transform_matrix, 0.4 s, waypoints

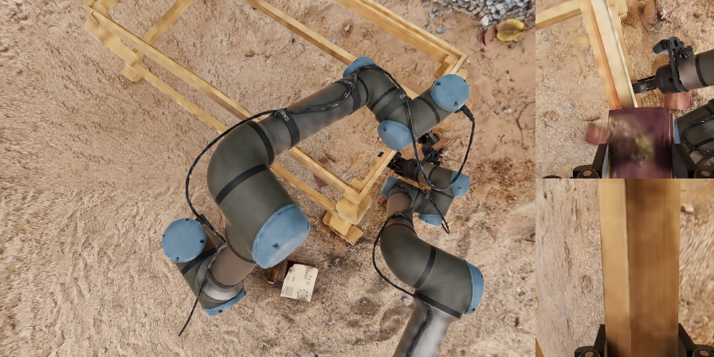R 737 120 122, -10 76 -64, 18 -62 -77, 53. L 673 103 506, 16 5 -99, -7 -100 -6, 56. Camera 69 14 1554, 19 22 -96, 76 -65 0
right matrix: 0.979 0.177 -0.098 0.737 0.188 -0.618 0.764 0.120 0.075 -0.766 -0.638 0.122; gripper: 0.053
left matrix: 0.984 -0.070 0.163 0.673 -0.078 -0.996 0.046 0.103 0.159 -0.058 -0.986 0.506; gripper: 0.056

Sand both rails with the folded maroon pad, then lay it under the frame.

right matrix: 0.979 0.177 -0.098 0.737 0.188 -0.618 0.763 0.120 0.075 -0.766 -0.638 0.122; gripper: 0.012
left matrix: 0.990 -0.071 0.120 0.583 -0.077 -0.996 0.048 0.079 0.116 -0.056 -0.992 0.508; gripper: 0.015
